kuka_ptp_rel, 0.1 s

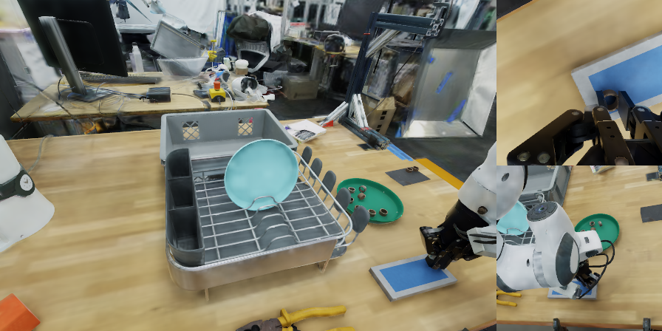R joints 11 16 0 -165 3 182 28, 329 55 32, 0 0 -100, 37 93 0, 18. Camera 125 539 480, 79 -20 -58, -21 -98 5

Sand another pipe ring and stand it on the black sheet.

PTP_REL {A1 0.53, A2 -2.64, A3 -0.63, A4 -0.69, A5 -0.23, A6 -1.97, A7 0.15}
GRIP(0.0)
